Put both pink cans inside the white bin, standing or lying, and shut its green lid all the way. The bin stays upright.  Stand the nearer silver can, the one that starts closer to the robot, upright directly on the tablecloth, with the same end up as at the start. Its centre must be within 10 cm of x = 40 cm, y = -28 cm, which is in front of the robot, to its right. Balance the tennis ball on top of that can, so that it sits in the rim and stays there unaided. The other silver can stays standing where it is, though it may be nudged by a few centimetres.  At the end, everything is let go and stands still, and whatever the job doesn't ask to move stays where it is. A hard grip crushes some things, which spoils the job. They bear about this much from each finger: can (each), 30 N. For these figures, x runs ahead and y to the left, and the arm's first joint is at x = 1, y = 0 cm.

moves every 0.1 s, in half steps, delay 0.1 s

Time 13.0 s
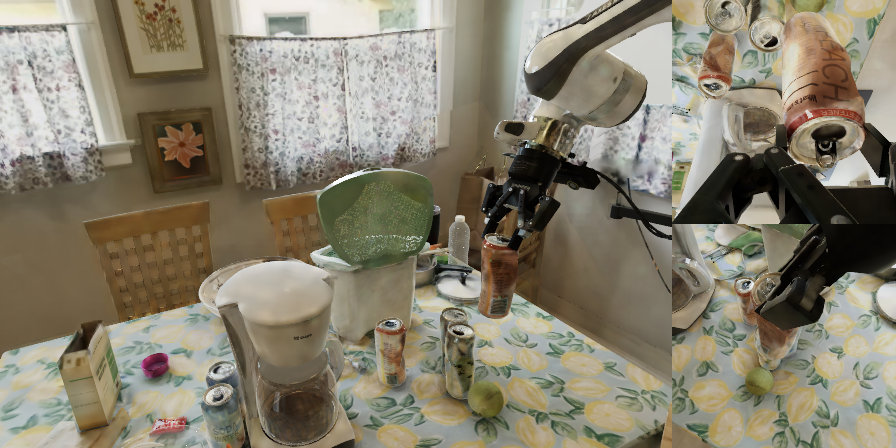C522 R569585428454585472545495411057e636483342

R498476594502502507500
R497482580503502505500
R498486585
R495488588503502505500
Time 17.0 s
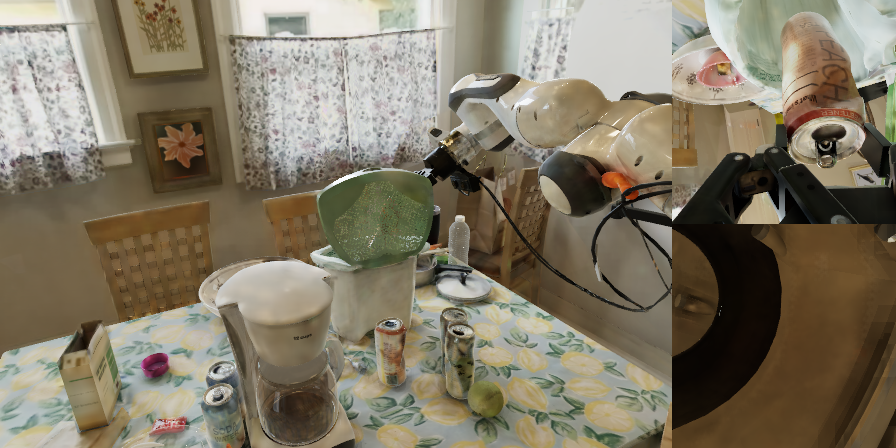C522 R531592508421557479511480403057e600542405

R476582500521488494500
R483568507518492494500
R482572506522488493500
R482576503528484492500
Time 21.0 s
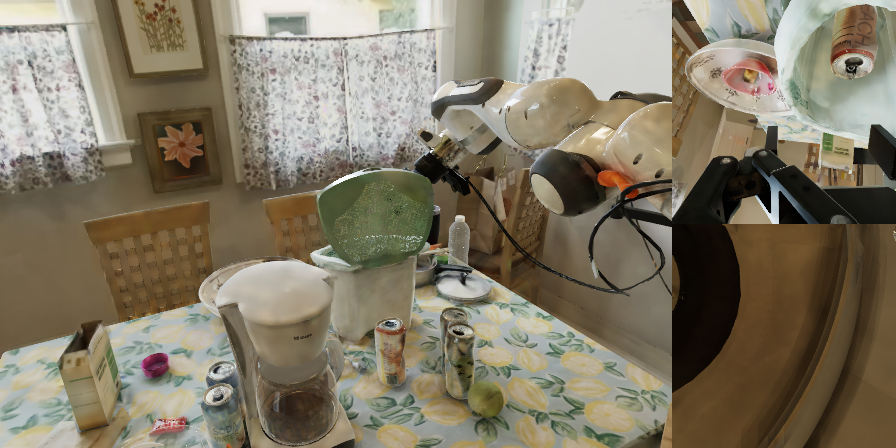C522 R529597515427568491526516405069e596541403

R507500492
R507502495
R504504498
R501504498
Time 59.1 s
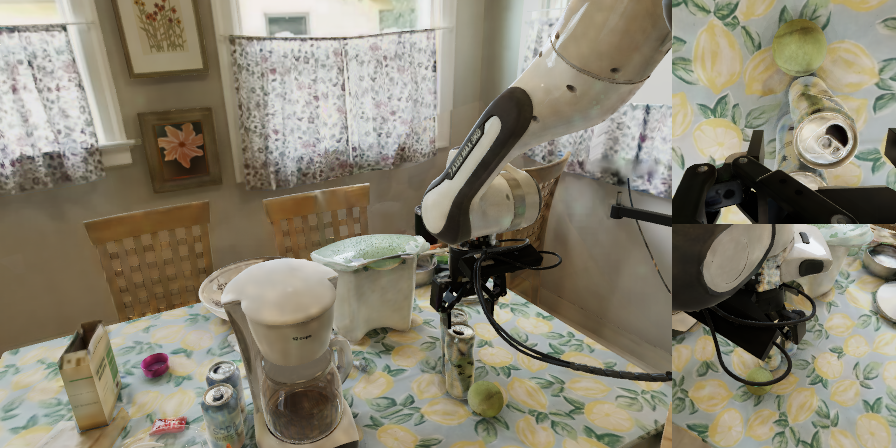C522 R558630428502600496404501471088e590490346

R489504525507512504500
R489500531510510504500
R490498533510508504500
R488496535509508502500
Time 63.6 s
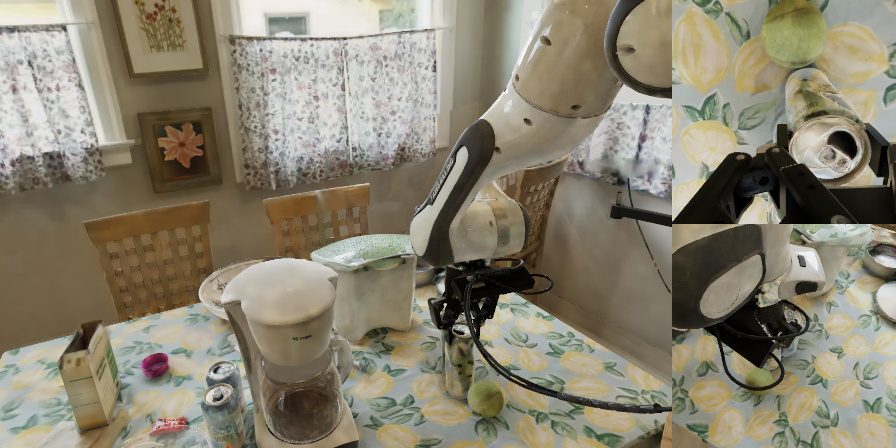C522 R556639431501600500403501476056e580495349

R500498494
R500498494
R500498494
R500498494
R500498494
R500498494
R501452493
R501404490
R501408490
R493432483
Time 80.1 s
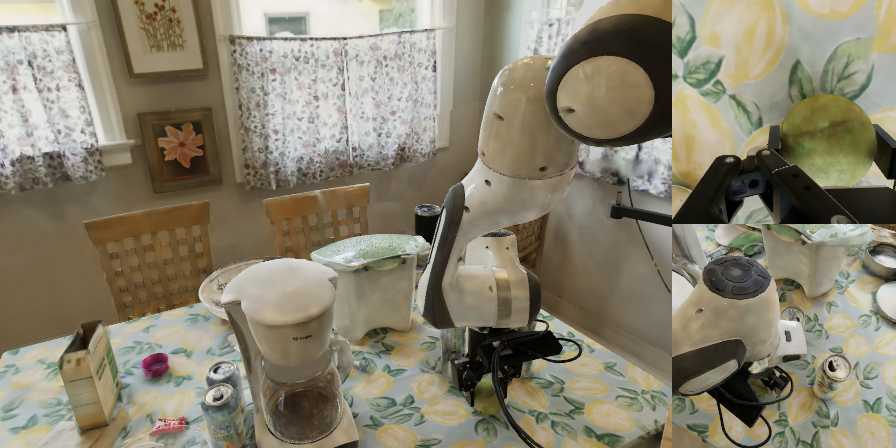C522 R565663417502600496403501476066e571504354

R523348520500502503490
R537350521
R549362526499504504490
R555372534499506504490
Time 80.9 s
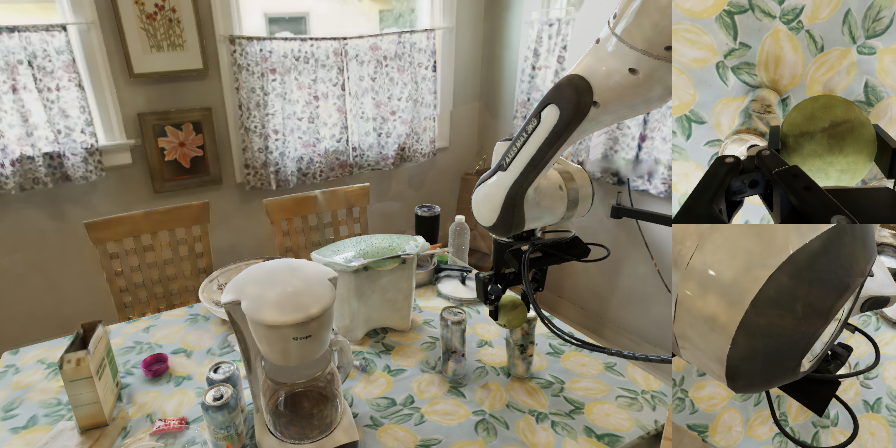C522 R580626433502600500403502474066e604485348

R531460540
R530476539
R527490536
R528498535
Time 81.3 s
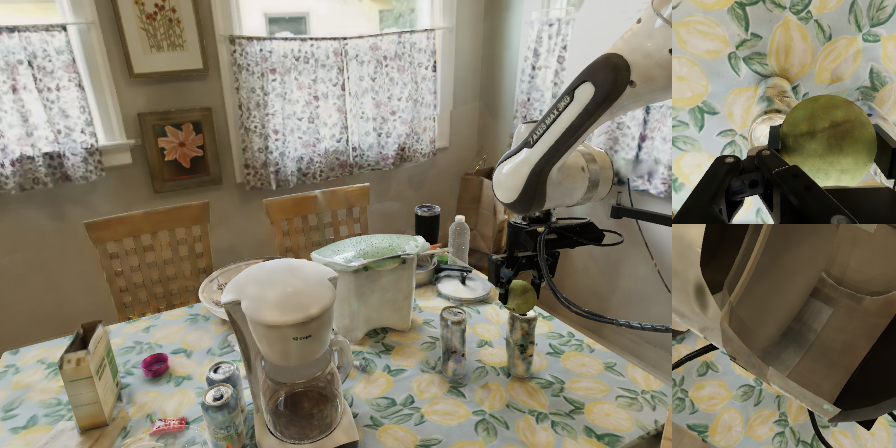C522 R585622437497600499403497476066e613484350

R528504535502500491490
R525506532502500489490
R521506531502500489490
R519504530501500490490
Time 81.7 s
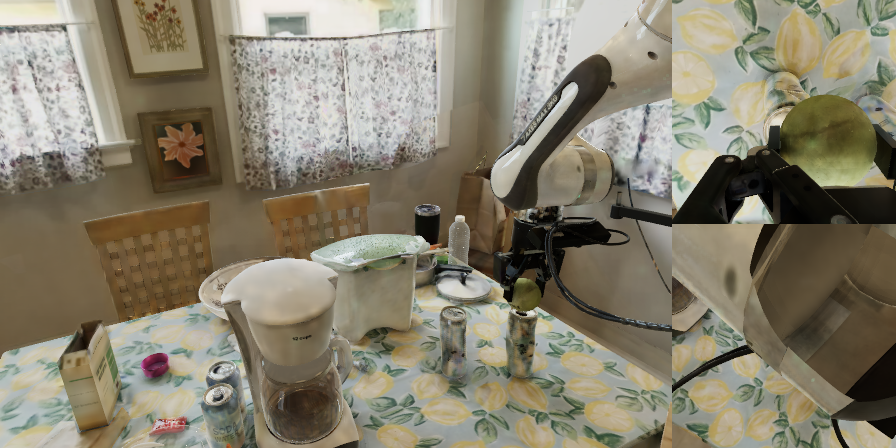C522 R588623440496600499403496476066e609485350

R518502528502500491490
R518502528502500491490
R513500525501500493490
R509498521501500493490
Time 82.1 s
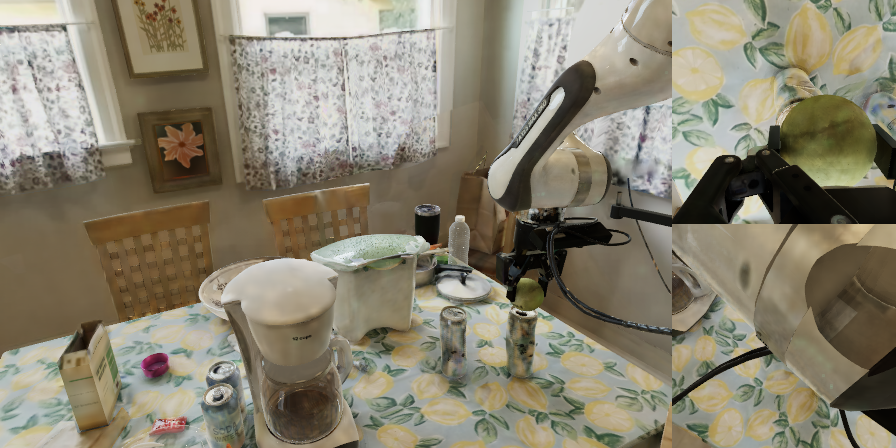C522 R591624442497600500403497477066e605486351

R506498518501498493490
R503496515501498493490
R501496514500500494490
R501496514
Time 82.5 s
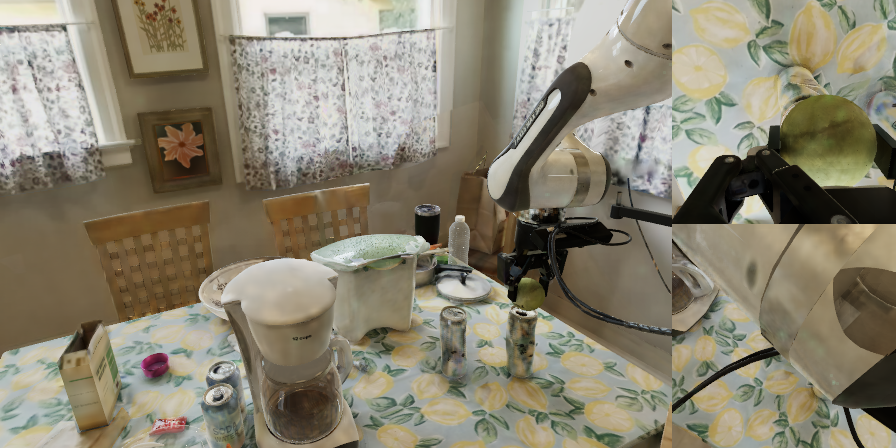C522 R591624443497600500403497476066e603486351

R502496513
R502498510
R502500504
hold
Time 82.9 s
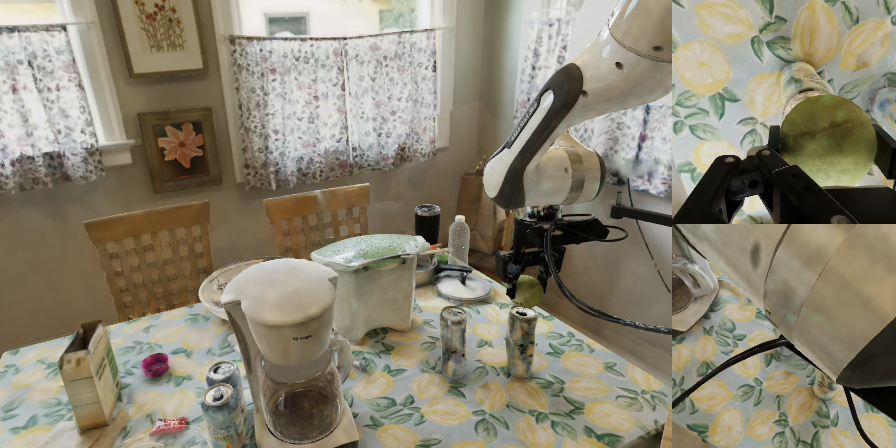C522 R591624445499600500403499476066e601487351

hold
hold
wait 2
R498510499
R500522497
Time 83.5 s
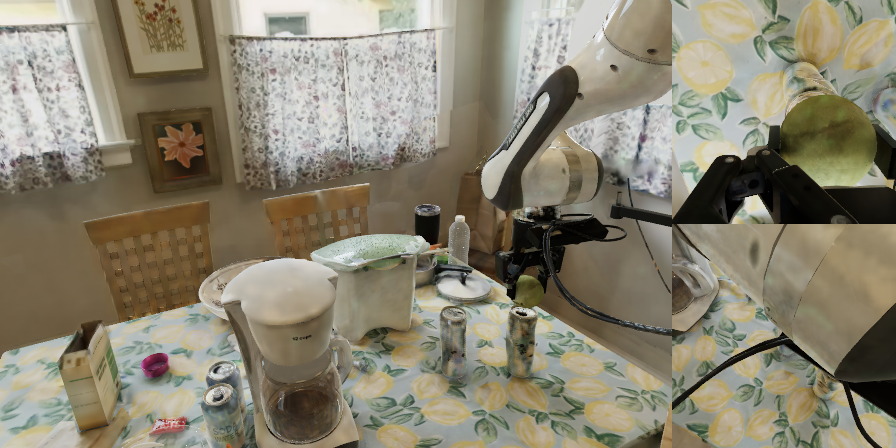C522 R591624445500600500403500476066e600487352

R501522498
R506518500
R506512502
R505510504
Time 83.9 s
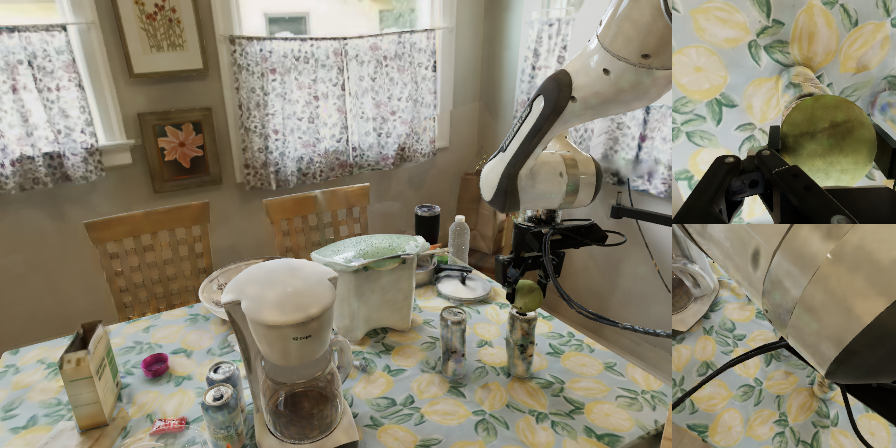C522 R591626444499600498403498477066e598488353

R503508505
R505508507
R505508507
R503506508
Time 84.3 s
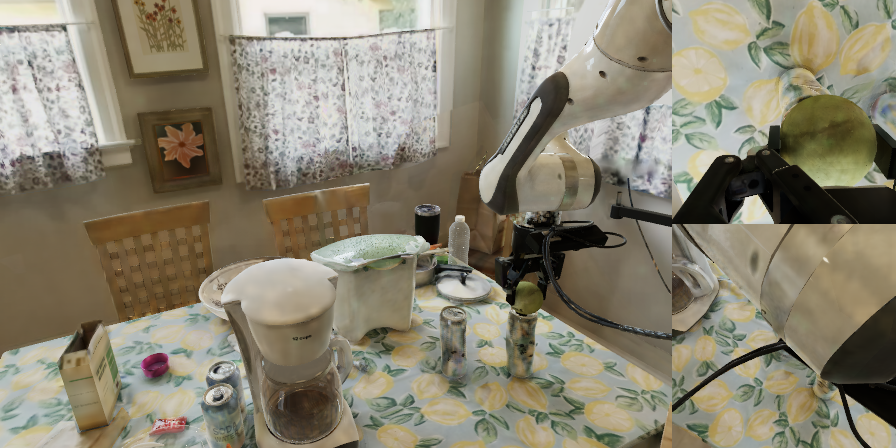C522 R591627443499600498403498477066e598488353

R503504508505498497514
R503504508505498497500
R503502508505498497500
R503504505504498498496
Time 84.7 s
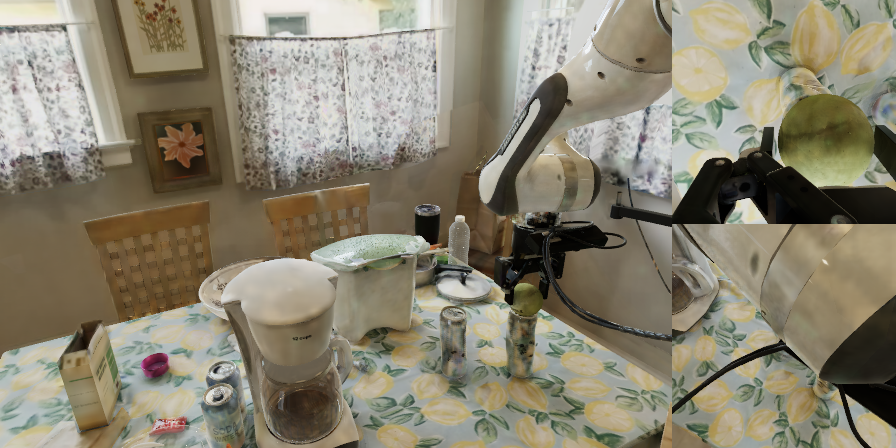C522 R591627444499600498403499477077e597489353

R503504503504498498490
R503504500501498498493
R501502498
R501502496
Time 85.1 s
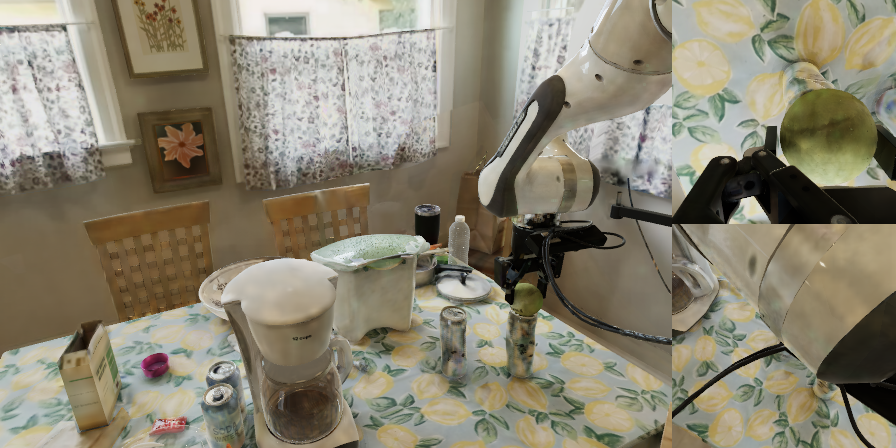C522 R591627445500600500403500476070e597489353

R501502496
hold
hold
hold
hold
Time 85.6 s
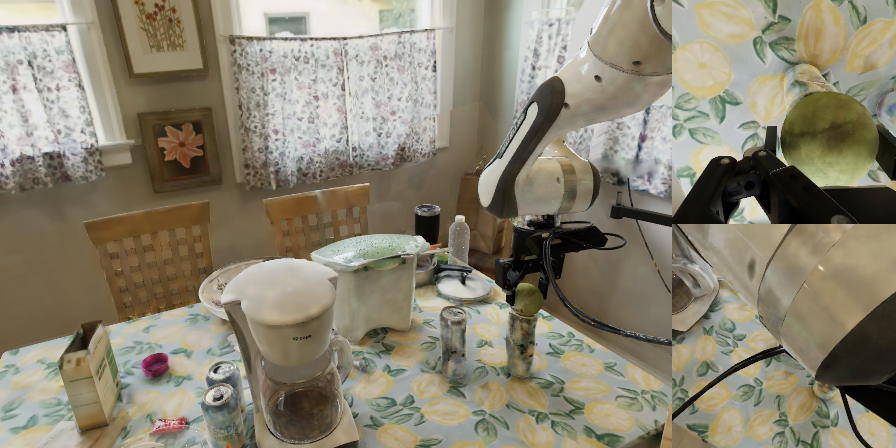C522 R592628445500600500403500476070e596489353

R497498500502500501518
R497498500502500501518
R498498499499500502515
R497498497499500502505
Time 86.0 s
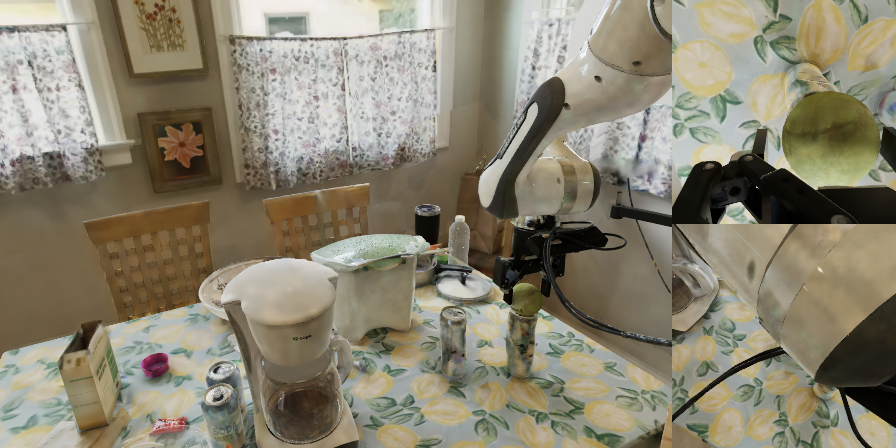C522 R592628445501600500403501476086e596489353

R497498497
R497498497
R497498497
R497498497
R497498497
R497498497
R497498497
R497476497
R498456499
R498416499
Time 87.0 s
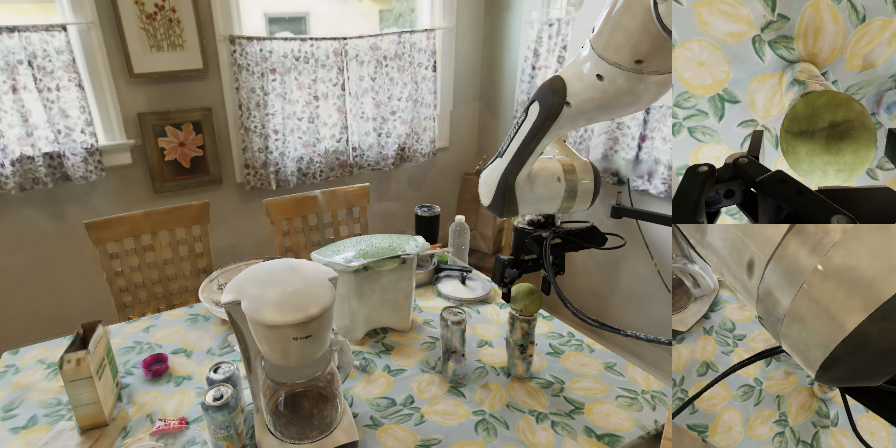C522 R592627445500600500403500475088e598488353

R500420497
R491410492496504505500
R491424492498506509500
R491440498499508510500
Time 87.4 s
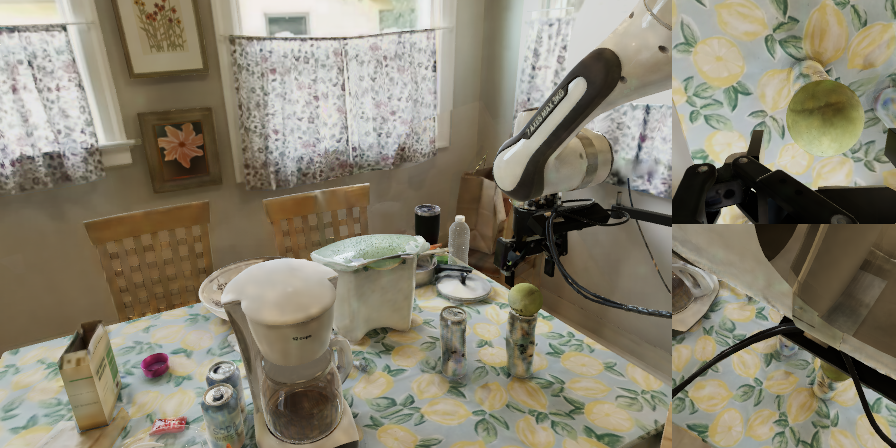C522 R593616444504600500404504473088e613484350

R493454505501508511500
R499468507500508506500
R503482508
R506488508501506493500
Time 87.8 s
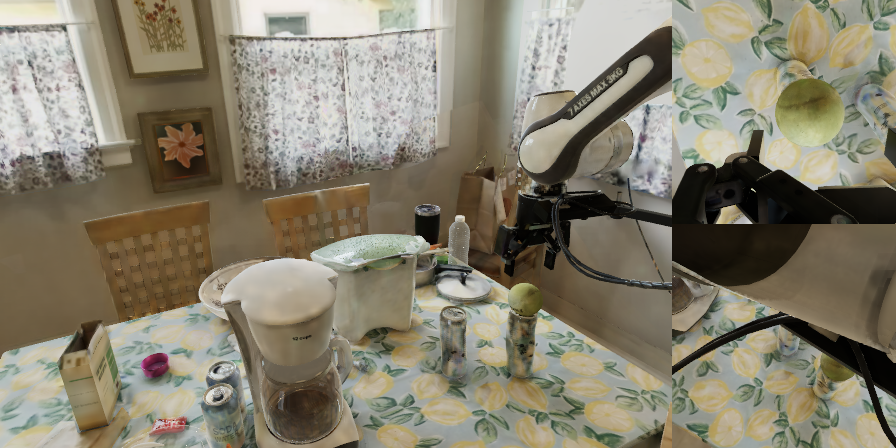C522 R591611443497600499403497474088e631484350

R508490509502504491500
R508492509501504493500
R511494509502502494500
R510496506
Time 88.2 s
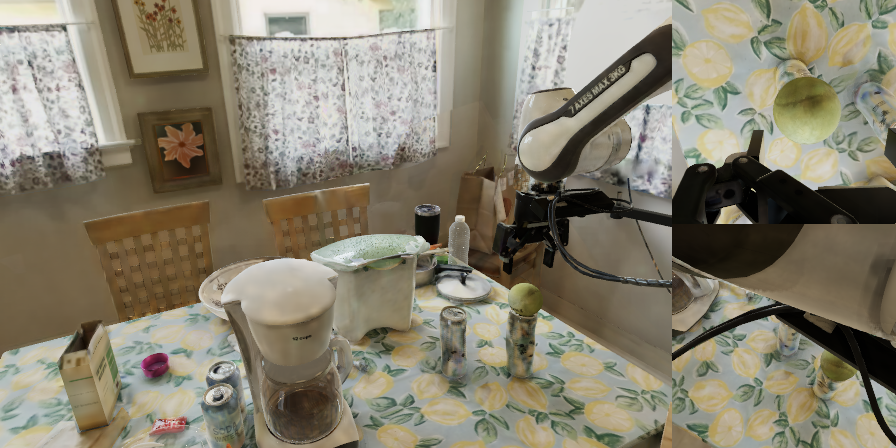C522 R590610444498600500403498476088e632484350

R509500505
R504502501e486498498
hold
hold
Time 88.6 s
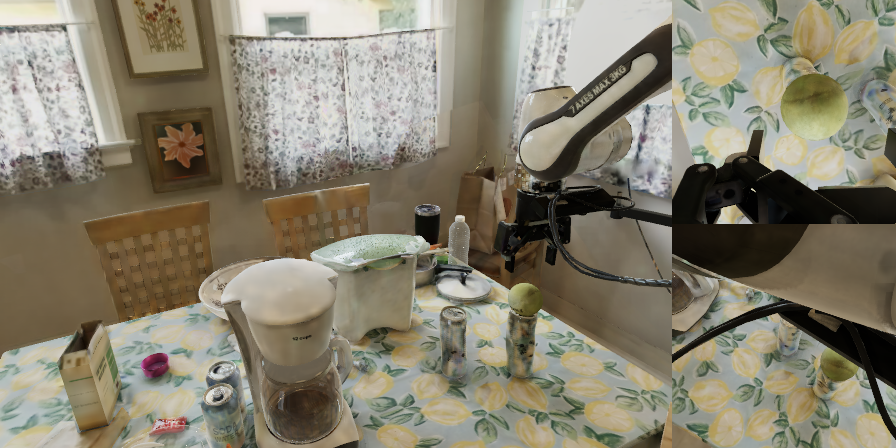C522 R592610445500600500403500476088e632484350

R497502500
R496502499
R496502499
R496500499
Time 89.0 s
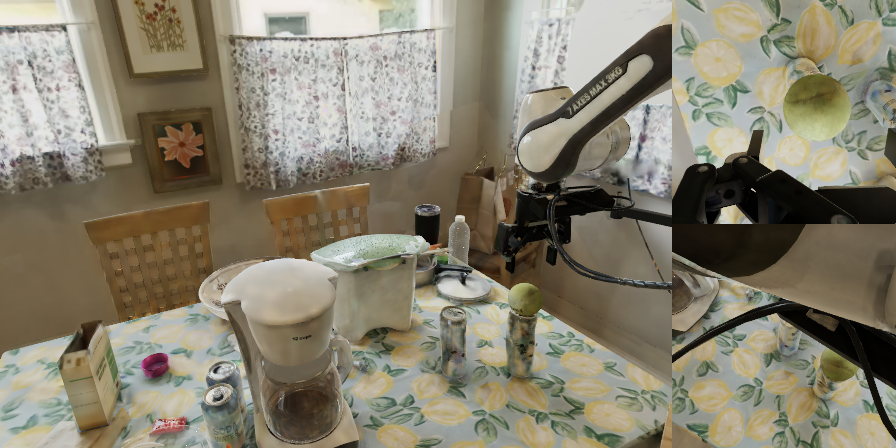C522 R592610444501600500403501477088e630484350

hold
hold
hold
hold
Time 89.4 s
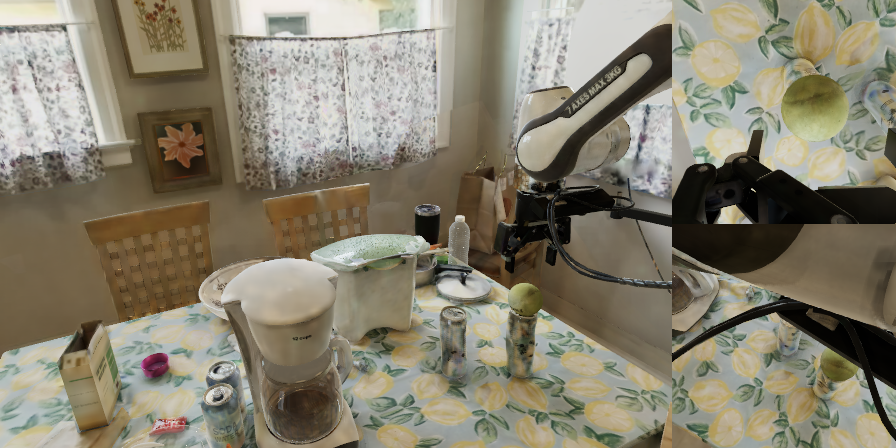C522 R592610444501600500403501476088e630484350

hold
hold
hold
hold
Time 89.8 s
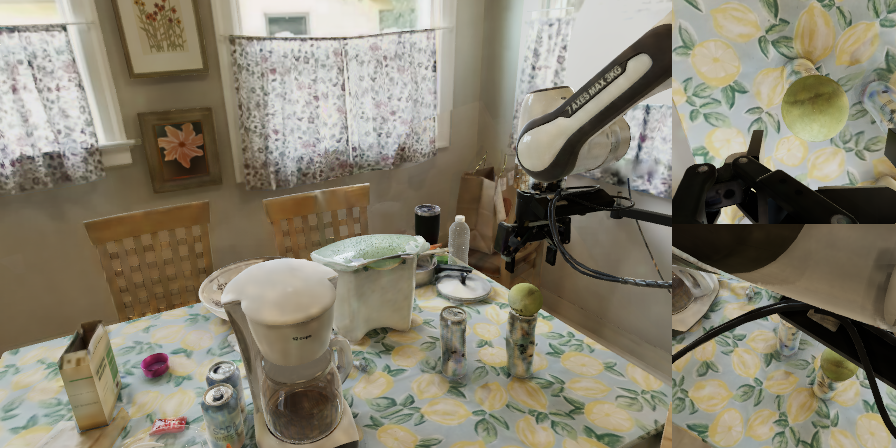C522 R592610444501600500403501476088e630484350

hold
hold
hold
hold
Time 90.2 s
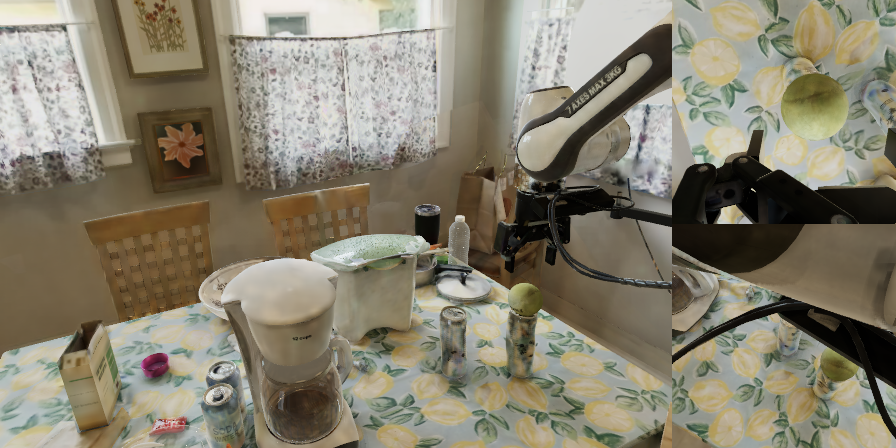C522 R592610445500600500403500476088e630484350

hold
hold
hold
hold
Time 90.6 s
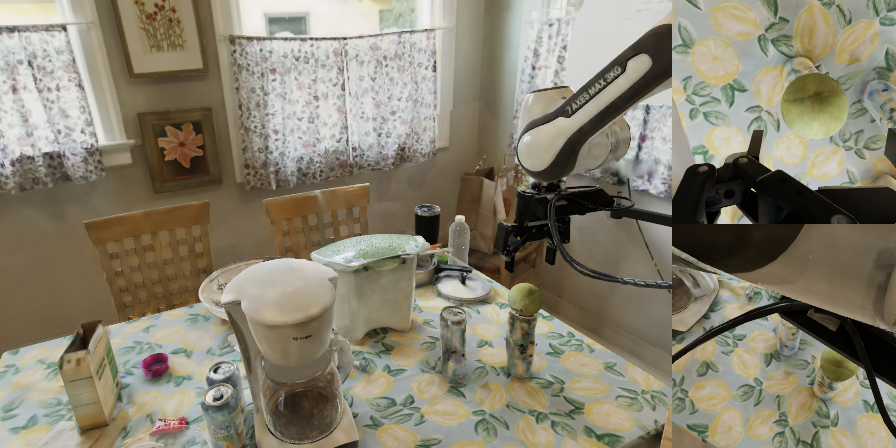C522 R592610445500600500403500476088e630484350

hold
hold
hold
hold
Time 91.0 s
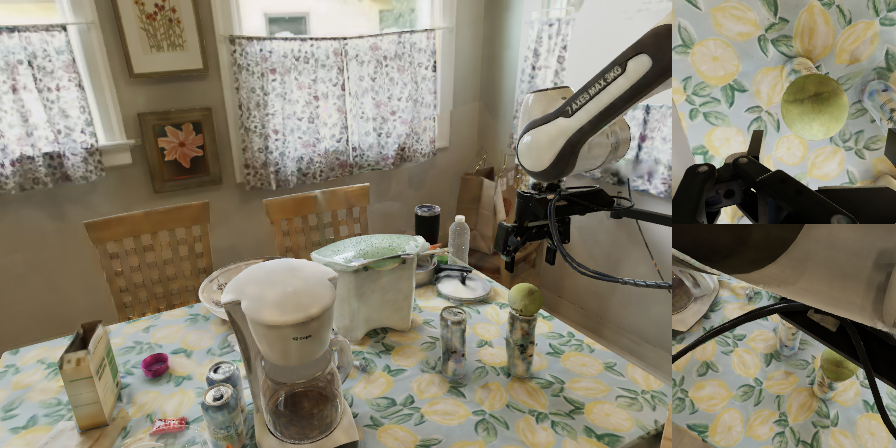C522 R592610445500600500403500476088e630484350

done
